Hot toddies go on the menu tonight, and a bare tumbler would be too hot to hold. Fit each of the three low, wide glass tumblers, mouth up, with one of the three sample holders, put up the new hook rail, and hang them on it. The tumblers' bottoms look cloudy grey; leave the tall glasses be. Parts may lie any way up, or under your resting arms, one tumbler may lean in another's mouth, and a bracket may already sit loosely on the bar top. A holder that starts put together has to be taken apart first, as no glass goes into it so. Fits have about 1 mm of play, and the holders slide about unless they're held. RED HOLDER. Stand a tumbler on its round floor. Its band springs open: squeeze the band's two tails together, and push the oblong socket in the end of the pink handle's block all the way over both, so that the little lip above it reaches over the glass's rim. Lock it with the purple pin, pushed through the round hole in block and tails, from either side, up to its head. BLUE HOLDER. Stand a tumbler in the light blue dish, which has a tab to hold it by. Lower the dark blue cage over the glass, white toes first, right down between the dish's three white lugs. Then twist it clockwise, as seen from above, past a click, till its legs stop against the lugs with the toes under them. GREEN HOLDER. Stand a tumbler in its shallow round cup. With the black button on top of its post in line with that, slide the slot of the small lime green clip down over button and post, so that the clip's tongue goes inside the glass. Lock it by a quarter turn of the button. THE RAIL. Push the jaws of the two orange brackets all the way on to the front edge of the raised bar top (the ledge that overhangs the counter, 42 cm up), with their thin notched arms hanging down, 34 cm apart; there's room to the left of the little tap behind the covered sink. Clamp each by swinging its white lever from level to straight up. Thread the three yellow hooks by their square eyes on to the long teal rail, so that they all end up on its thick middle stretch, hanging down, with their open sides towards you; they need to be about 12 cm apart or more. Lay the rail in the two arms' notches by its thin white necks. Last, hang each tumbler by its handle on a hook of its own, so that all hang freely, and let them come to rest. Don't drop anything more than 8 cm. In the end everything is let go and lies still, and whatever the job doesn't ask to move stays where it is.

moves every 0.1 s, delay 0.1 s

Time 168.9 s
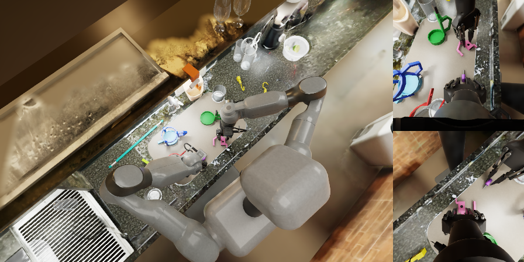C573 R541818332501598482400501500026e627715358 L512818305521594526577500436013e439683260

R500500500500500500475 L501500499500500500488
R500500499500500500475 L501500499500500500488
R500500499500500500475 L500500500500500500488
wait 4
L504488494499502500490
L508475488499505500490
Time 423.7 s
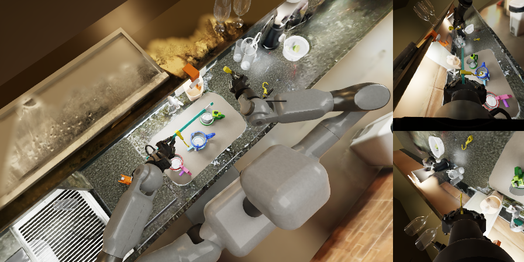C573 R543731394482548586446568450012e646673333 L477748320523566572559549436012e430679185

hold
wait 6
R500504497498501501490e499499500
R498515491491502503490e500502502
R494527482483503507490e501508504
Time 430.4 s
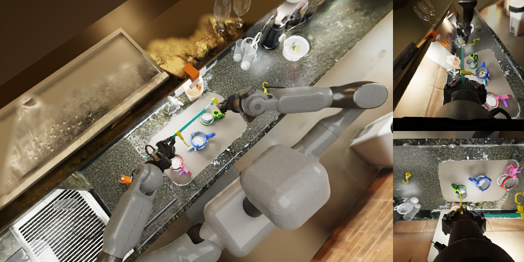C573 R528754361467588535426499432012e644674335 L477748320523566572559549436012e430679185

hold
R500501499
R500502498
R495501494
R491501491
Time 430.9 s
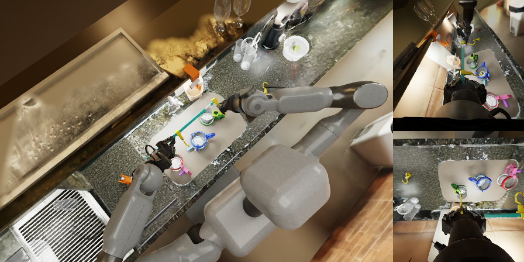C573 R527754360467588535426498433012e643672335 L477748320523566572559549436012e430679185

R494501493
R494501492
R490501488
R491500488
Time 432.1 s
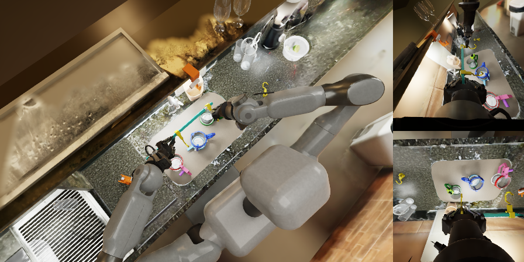C573 R519754353467587535425498434011e633662335 L476748320523566572559549436012e430679185

R495501494
R495500495
R496501495
R496500496
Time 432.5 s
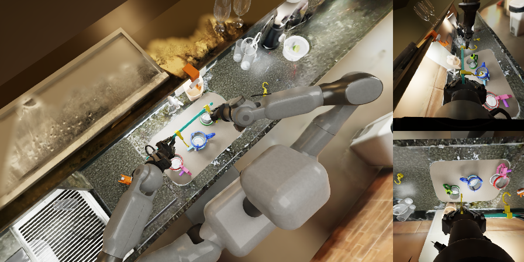C573 R518754351467587535425498433011e630659335 L476748320523566572559549436012e430679185

R496500496
R496500496
R496500496
R495500496
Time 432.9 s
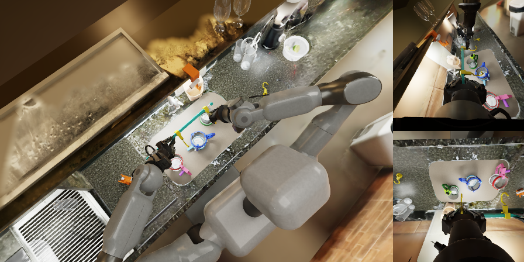C573 R516754350467588535425498433011e628658335 L476748320523566572559549436012e430679185

R495500495
R496500496
R496500496
R496500497
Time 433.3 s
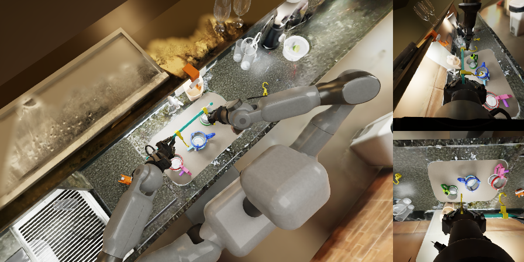C573 R515754348467588535425498433011e626657335 L476748320523566572559549436012e430679185

R497500498
R498500499
hold
hold
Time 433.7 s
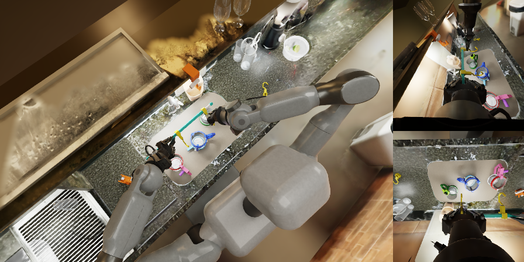C573 R514754348467588535426498433011e625656335 L476748320523566572559549436012e430679185

hold
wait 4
R496500496
R492500491500499499490
R490500490
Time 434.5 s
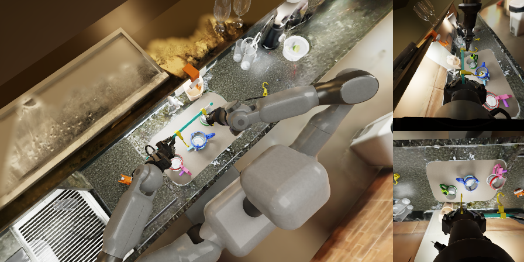C573 R513754346467588535426498433011e622654335 L476748320523566572559549436012e430679185

R490500491
R490500490
R489500490
R489500490
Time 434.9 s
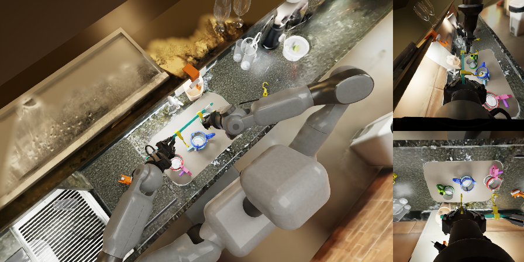C573 R508754342467588534426498433011e616651335 L477748320523566572559549436012e430679185

R490500490
R492500493
R492500493
R490500491
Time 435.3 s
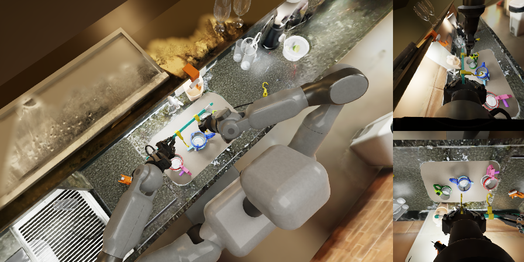C573 R505754339467588534426499433011e610648334 L477748320523566572559549436012e430679185

R489500490
R489500490
R492500493
R492500493
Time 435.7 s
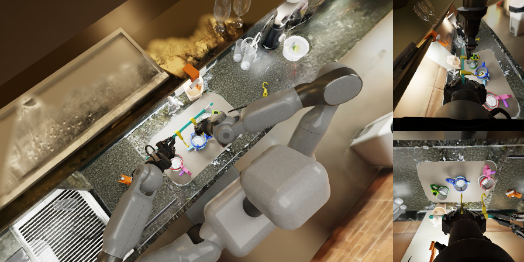C573 R500754335467588535426499433011e604645333 L477748320523566572559549436012e430679185

R492500492
R492500492
R493500493
R493500494
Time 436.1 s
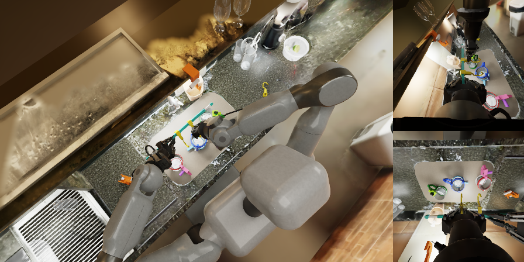C573 R497754332467588535426499433011e599644332 L477748320523566572559549436012e430679185

R494500495
R496500496
R496500496
R496500496
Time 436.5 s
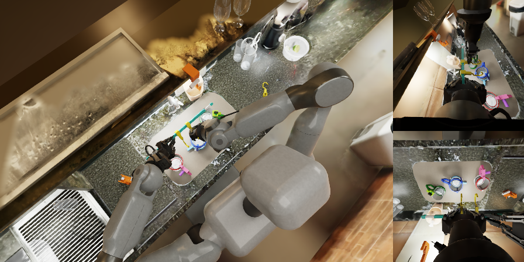C573 R495754330467588535426499433011e596643331 L477748320523566572559549436012e430679185

R496500496
R496500497
R497500497
R497500497
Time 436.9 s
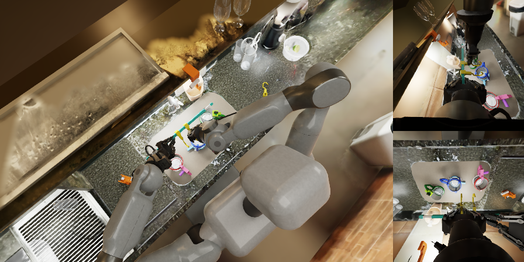C573 R494754328467588535426499433011e594642330 L477748320523566572559549436012e430679185

R497500497
R497501497
R497500497
R497500497
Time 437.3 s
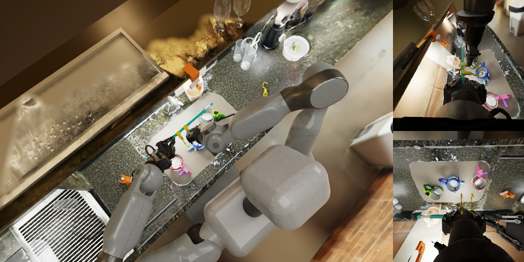C573 R492754327467588535426499433011e592642330 L477748320523566572559549436012e430679185

R496500497
R497500497
R497500497
R499500499
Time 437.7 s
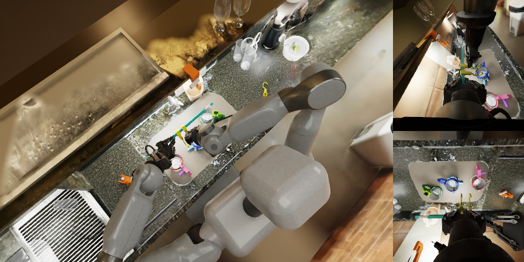C573 R491754326467588534426499432011e590642329 L477748320523566572559549436012e430679185

hold
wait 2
R500500500501500500514
R500500500501500500511
R501500500500500500509
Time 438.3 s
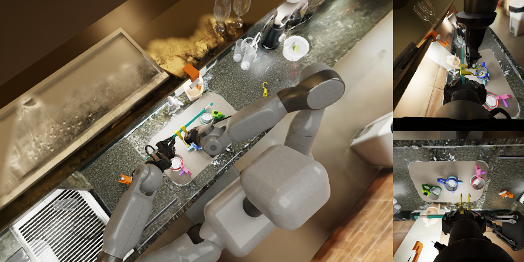C573 R490754325467588535426499433020e589641329 L477748320523566572559549436012e430679185

hold
hold
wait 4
R502495498
R504490496
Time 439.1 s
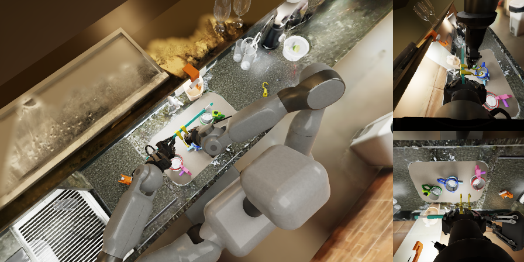C573 R491753325467588535426499433021e590641329 L477748320523566572559549436012e430679185

R504486494
R503488495
R503488496
R504487495
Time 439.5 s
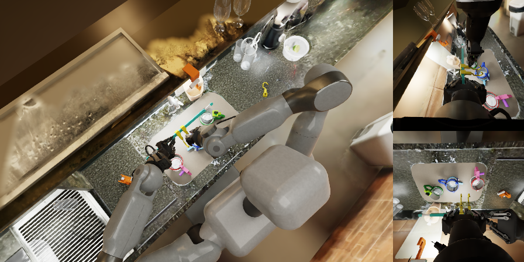C573 R493749324467588535426499433021e594640327 L477748320523566572559549436012e430679185

R503486494
R502488495
R501493498
R500497499
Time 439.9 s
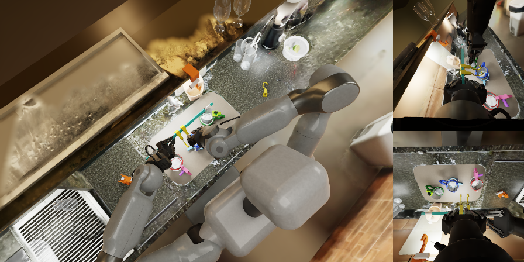C573 R494745322467588535426499433021e596640326 L477748320523566572559549436012e430679185

hold
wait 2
L491500489495503500490
L482500477490505499490
L473498475492503499490
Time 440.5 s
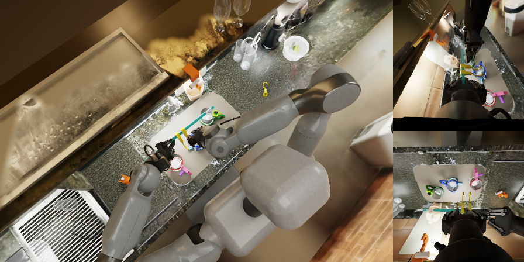C573 R494745322467588535426499433021e597640326 L474749315526571565556544430012e431680182

L473498475494502499490
L478499477494502499490
L478498477496501499490
L477499475498501499490e502535475
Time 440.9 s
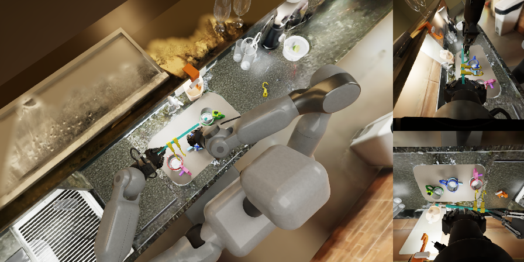C573 R494745322467588535426499433021e597640326 L465748304529576558554537424012e433687173

L478500475e503540476
L478499476
L478498474
L478499475
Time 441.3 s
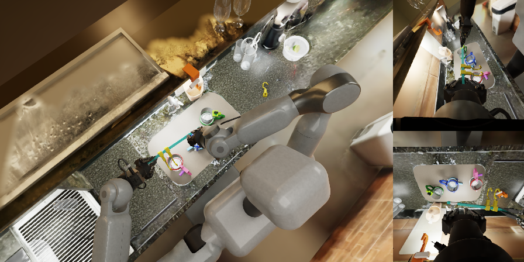C573 R494745322467588535426499433021e597640326 L455748293530577557553536424012e435703163

L479499476
L478499474501499500490
L478498476502499500490
L480497478505498500490
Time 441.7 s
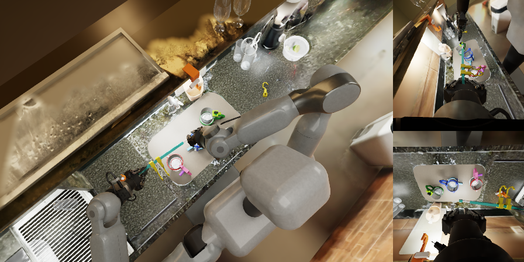C573 R494745322467588535426499433021e597640326 L446749282529576558554537424012e440721157

L481497480506497500490e521537486
L485498483506497500490e521522485
L487500484504497501490
L490501487503498500490
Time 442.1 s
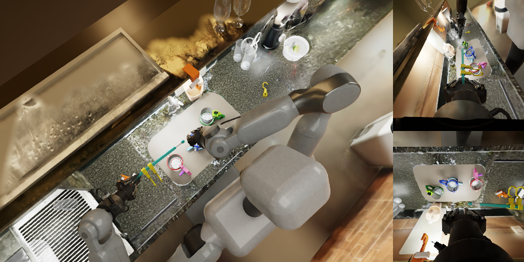C573 R494745322467588535426499433021e597640326 L439748275526572565556543430012e447734153

L493500490504498500490
L493501492503498500490e513503489
L496501494502499500490e511495488
L497501494501499501490
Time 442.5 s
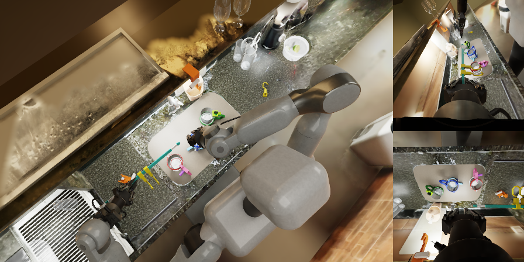C573 R494745322467588535426499433021e597640326 L437748272524569569558547433012e452739150

L497500495502499500490
L498501496
L498501496501500500490e507493492
L497501495502499500490e508491490
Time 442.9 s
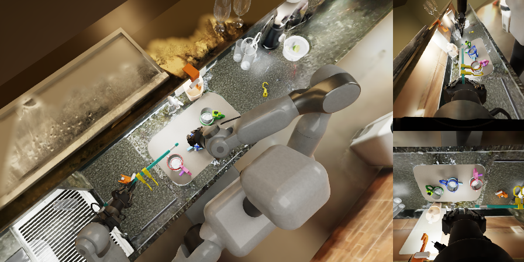C573 R494745322467588535426499433021e597640326 L436747270523567571558549435012e454739148

L497502496
L499501498
hold
hold
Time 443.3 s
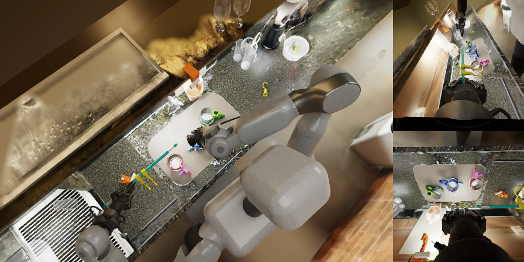C573 R494745322467588535426499433021e597640326 L435748269522566572559549436012e456738146

hold
R500500500500500500522
R500500500500500500522
R500500500500500500515
hold
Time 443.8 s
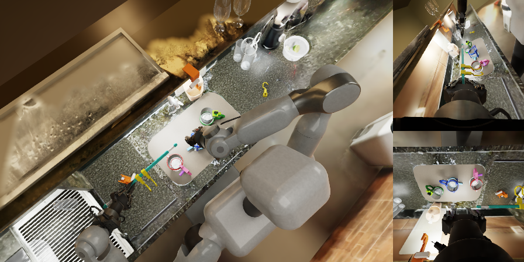C573 R494745322467588535426499433043e597640326 L435748269523566572559549436012e456738146

hold
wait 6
R499500500e500502503
R496500501498499502500e503508511
R492501503496498504500e508517522
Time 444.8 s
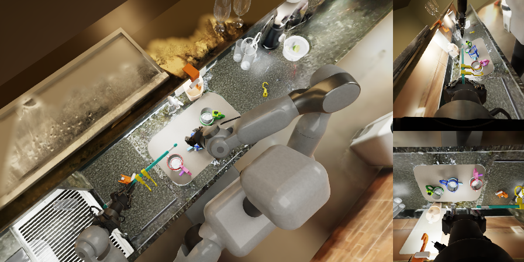C573 R494744322466587534426498432043e598642329 L435748269523566572559549436012e456738146

R491501505493498505500e513527532
R491503509491499507500e518537539
R491503517490501509500e524548543
R494505524489503510500e530558543
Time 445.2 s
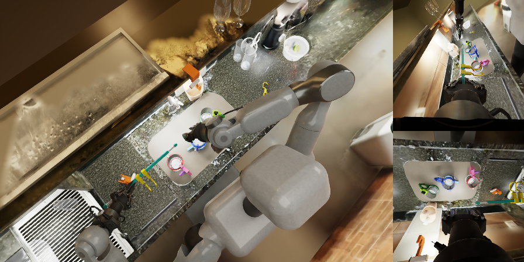C573 R489744326456586525429484431043e605655341 L435748269523566572559549436012e456738146

R498509534489505511500e537567539
R506515546489509511500e544573531
R517523556490513510500e550577520
R530531565492516508500e556577506
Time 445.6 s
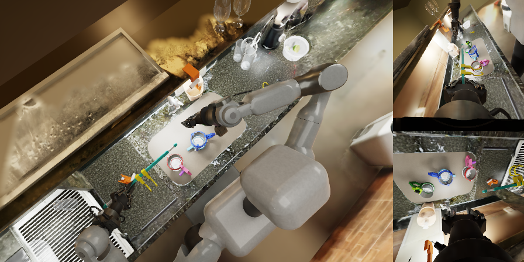C573 R490748344445581521427465442043e621681352 L435748269523566572559549436012e456738146

R546541572494518506500e561573492
R563549576496521503500e564565477
R581556574497524499500e564555464
R597558569499524495500e561542453
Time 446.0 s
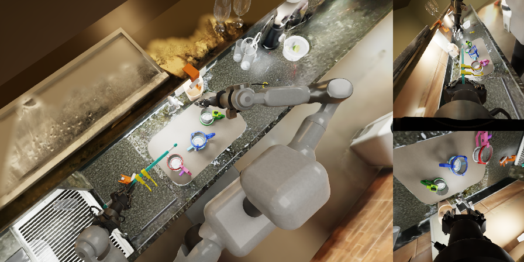C573 R512765374448579533416459464043e643705346 L435748269523566572559549436012e456738146

R612558560501524491500e558528445
R623553550502524488500e552514440
R628546538503522486500e545502438
R626535527504519485500e537493440
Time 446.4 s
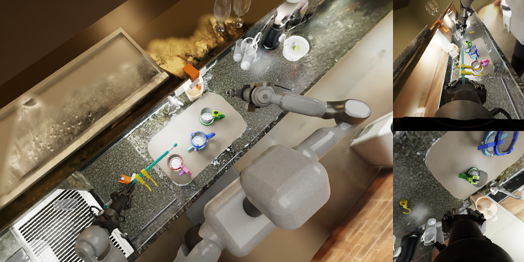C573 R558784396473582550404474491043e663713326 L435748269523566572559549436012e456738146

R619525516504517484500e529486445
R606516508503514485500e521483453
R587508502502511487500e514482462
R566503500502508489500e509485472
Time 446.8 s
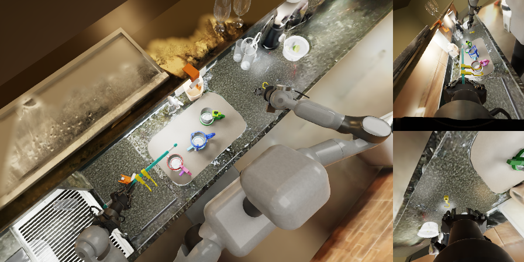C573 R599791401500582557401493509043e673709308 L435748269523566572559549436012e456738146

R540501499501504493500e505490483
R517501498500502497500e502495492
R505500500
hold
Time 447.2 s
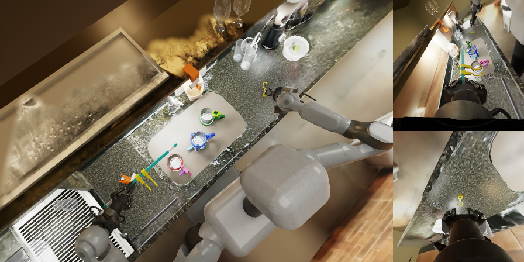C573 R609791400507582557401499513043e674706302 L435748269523566572559549436012e456738146

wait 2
R501506500
R501512500
R501517499
R501516499
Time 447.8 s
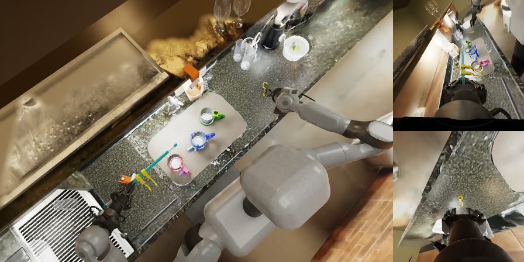C573 R609794401507581558401499513043e674706303 L435748269523566572559549436012e456738146

R501515499
R501514499
R502512499
R502511499
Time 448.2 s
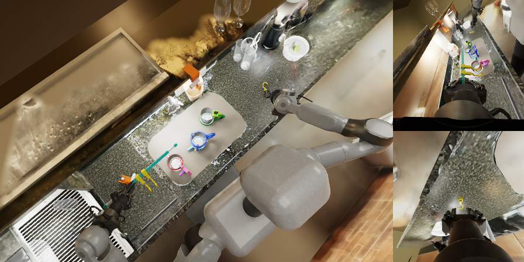C573 R609799400507581558401499513043e673706305 L435748269523566572559549436012e456738146

R502510500
R501510500
R501509500
R501508499
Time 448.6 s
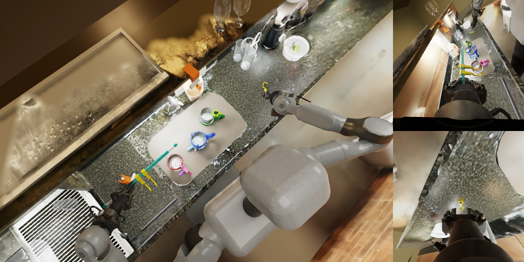C573 R609802401507581558401499513043e673706307 L435748269523566572559549436012e456738146

R502507499
R501507499
R501507500
R501507500
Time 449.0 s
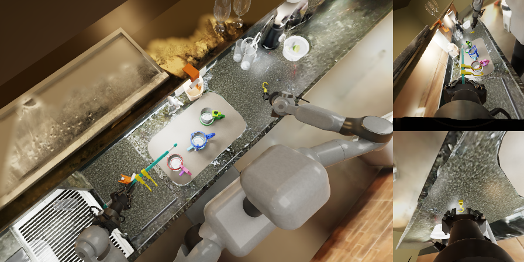C573 R609804400507581558401499513043e673706308 L435748269523566572559549436012e456738146

R502507500
R502507499
R502507499
R501507500
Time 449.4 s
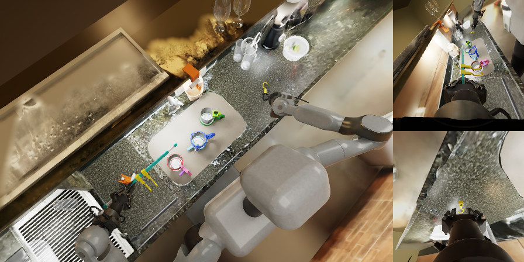C573 R609806400507581558401499513043e672706309 L435748269523566572559549436012e456738146

R501507500
R501507500
R502505500
R502503500
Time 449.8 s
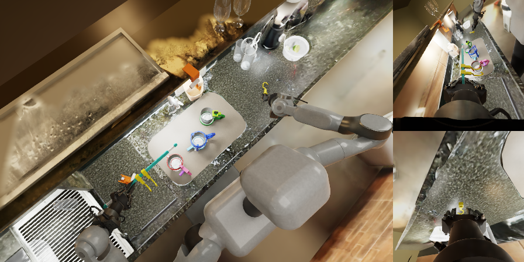C573 R609808400507581558401499513043e672706310 L435748269523566572559549436012e456738146

R501502500
R501502499
R501502499
hold
hold
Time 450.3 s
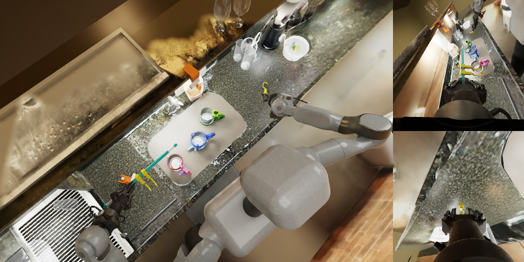C573 R610808400507581558401500513043e672706310 L435748269523566572559549436012e456738146

hold
R499504500
R499507501
R499505500
R500504501
R500505503
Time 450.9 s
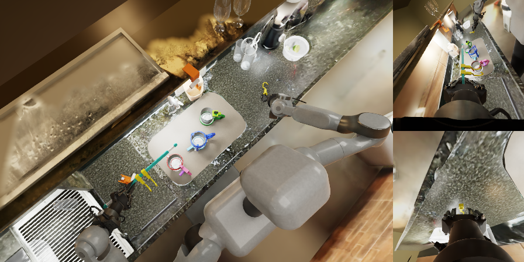C573 R609810401507581558401499513043e671706311 L435748269523566572559549436012e456738146

R500506504
R500506503
R500505503
R501505503
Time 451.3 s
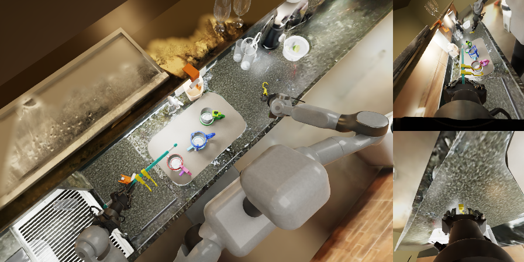C573 R609813402507581558401499513043e671706313 L435748269523566572559549436012e456738146

R500504503
R500504502
R500504503
R501504503
